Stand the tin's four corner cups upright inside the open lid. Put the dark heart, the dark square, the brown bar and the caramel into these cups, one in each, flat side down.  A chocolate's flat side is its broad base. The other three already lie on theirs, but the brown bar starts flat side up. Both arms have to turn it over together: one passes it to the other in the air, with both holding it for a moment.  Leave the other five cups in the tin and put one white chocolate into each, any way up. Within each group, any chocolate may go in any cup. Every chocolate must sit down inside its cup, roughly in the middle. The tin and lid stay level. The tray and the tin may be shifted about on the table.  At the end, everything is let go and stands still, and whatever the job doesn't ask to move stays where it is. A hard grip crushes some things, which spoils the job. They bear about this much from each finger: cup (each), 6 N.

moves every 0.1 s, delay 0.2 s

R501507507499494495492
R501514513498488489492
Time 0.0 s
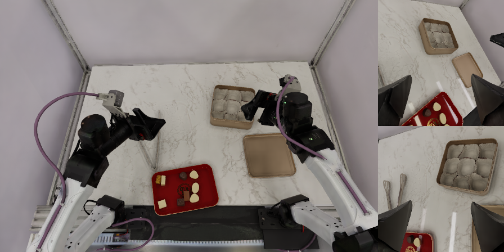C560 R547672369469543585591540513086 L464660355558521579575450458087

R501522522497480482483
R499523526498473478488
R497524527498468475481
R497526525498466474488
R497521523500464474480
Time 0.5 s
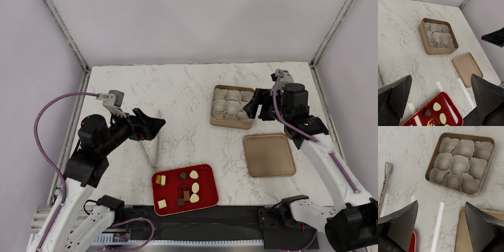C560 R549683378464556575593525526066 L464660355558521579575450458087

R498522524499464474488
R498526523498464473481
R498528522497464473488
R500531521496464473482
R501532521496464473489
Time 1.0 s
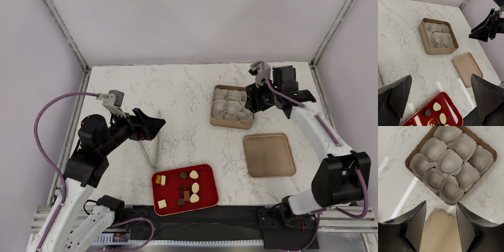C560 R550692390459571557580499560036 L464660355558521579575450458087

R502535523495464474487
R503539524494465473493
R503540524495467474494
R503541523495470475500
R503533516495475480500
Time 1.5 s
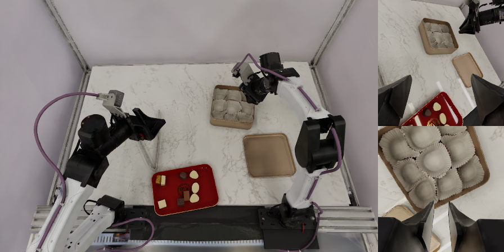C560 R552706404465586538549483586020 L464660355558521579575450458087

R503525512496480484500
R502513503497486489500
R500505497498491493500
R498501494498494496500
R496500494498496498500
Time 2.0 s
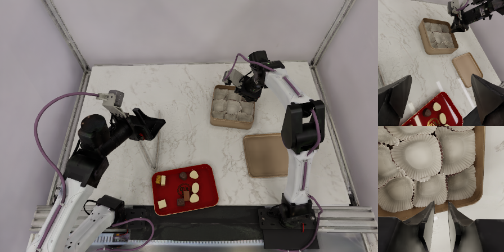C560 R554715411474592528526479594019 L464660355558521579575450458087

R495500495498497499500
R494499495498497499500
R495499496498498499500
R497501496
R499503497
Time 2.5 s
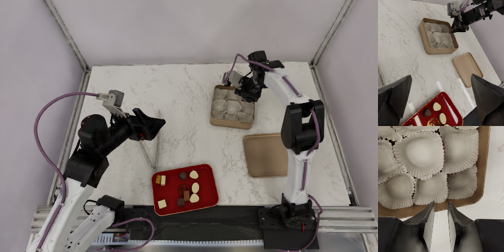C560 R554714410474593527523479595019 L464660355558521579575450458087

R501504498
R501503499
R501502500
hold
hold
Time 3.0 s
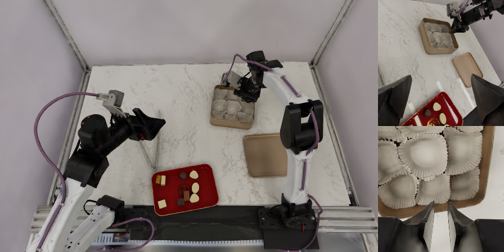C560 R553715409475593525522480595019 L464660355558521579575450458087

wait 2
R502512501498499500500
R503524500495499500500
R502533499493499499500
R502535498492499499500
R502530498493500500500
R502525498494500500500
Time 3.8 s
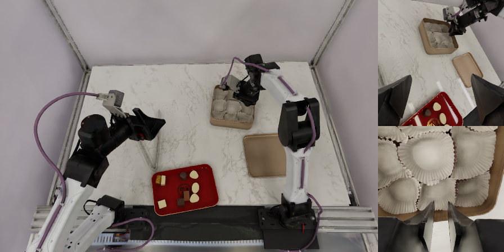C560 R553724408476595518521487597019 L464660355558521579575450458087

R502514500497500500500
R502506501
R500499497
R499497493
R498497489
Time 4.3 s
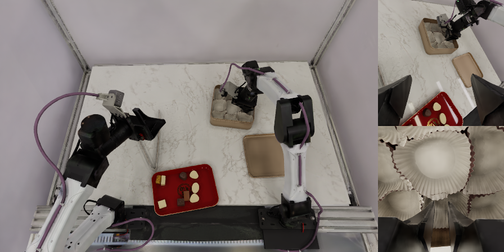C560 R554731407477597512521492597019 L464660355558521579575450458087

R498495486
R497489491503500502500
R496489494
R496476498
R497463499
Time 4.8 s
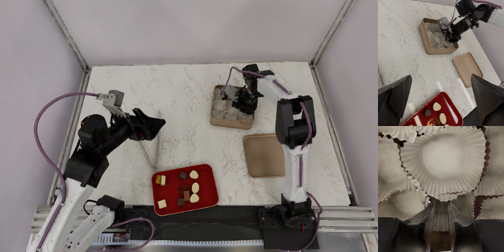C560 R554733404478597512521493598019 L464660355558521579575450458087

R498453505503500502500
R499447511505500503500
R501459517506500504500
R503475517504500505500
R504489516503500505500
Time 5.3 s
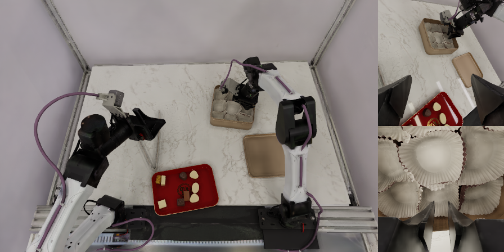C560 R553722409477596517521488597019 L464660355558521579575450458087

R503498511500499505500
R504505508499499504500
R502504508500499505500
R501501509501499505500
R500498511502499505500
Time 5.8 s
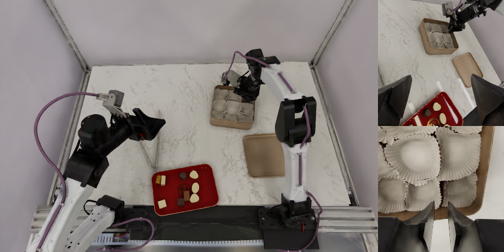C560 R554720414475595519521486597019 L464660355558521579575450458087

R500497513503499505500
R500499511502499505500
R501500510502499505500
R501499509501500505500
R501499507501500504500
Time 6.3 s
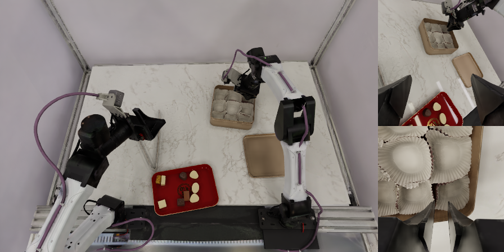C560 R554720417473594521520484597019 L464660355558521579575450458087

R500498505501500504500
R499498501500499504500
R499498501500499504500
R499498501500499503500
hold
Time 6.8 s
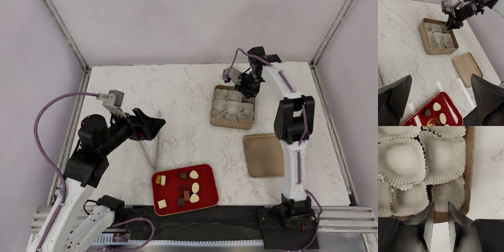C560 R554720419471593522520484597019 L464660355558521579575450458087

hold
hold
hold
hold
hold
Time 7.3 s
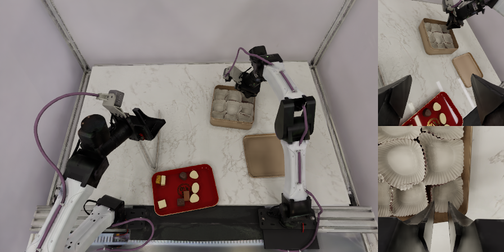C560 R554720419469593522520484597019 L464660355558521579575450458087

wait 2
R501505499499501500500
R501509499
R501514498497501500500
R501518497496501499500
R501517498497501500500
R501515498497500500500
R500511498498500500500
R500511498
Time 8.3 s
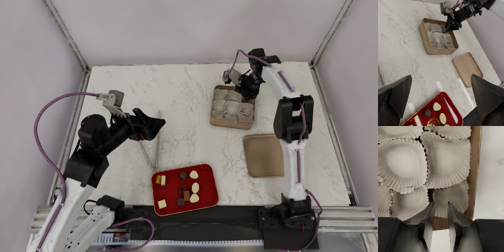C560 R554724418469593518520487597019 L464660355558521579575450458087

R500513498497500500500
R500513498
R500515498497500499500
R500510498
R500505499
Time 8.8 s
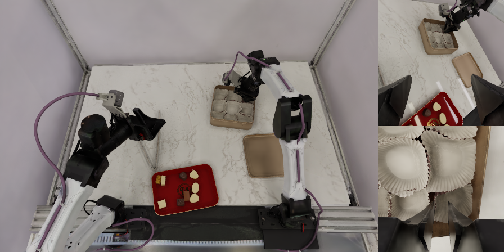C560 R555728418470594516520490597019 L464660355558521579575450458087

hold
hold
hold
R500501500500501500486
R501501500500501500486
R501501500500501500492
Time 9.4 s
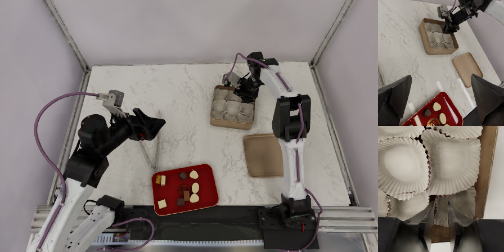C560 R555729418470594515520491598008 L464660355558521579575450458087

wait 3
R498494497
R495488495
R494468493
R495449492
R495426492505500501500
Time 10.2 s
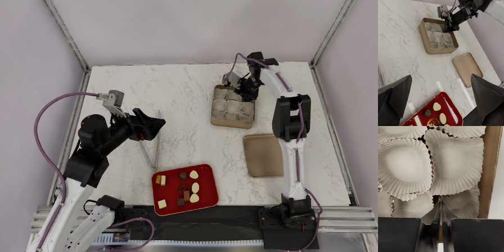C560 R555729418470594515520491597002 L464660355558521579575450458087

R494413492510500502500
R500425472503505500500
R505431458497511500500
R509452450495516500500
R512473446495519499500
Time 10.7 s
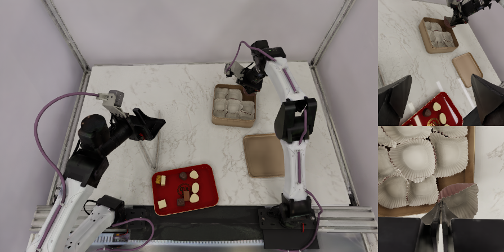C560 R555708415469593520524487596002 L464660355558521579575450458087

R517492438496523499500
R519495444501526499500
R522495444506530499500
R524494444509533499500
R527496440509536499500
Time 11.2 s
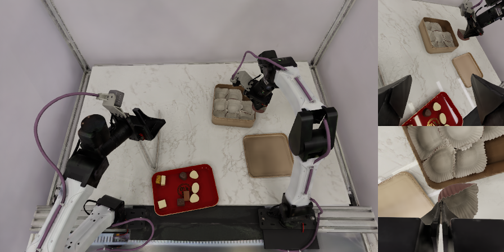C560 R560706387475596514546499589002 L464660355558521579575450458087

R529498439509538499500
R529503440508537499500
R528508441506535499500
R525514449505528499500
R522519457504521499500
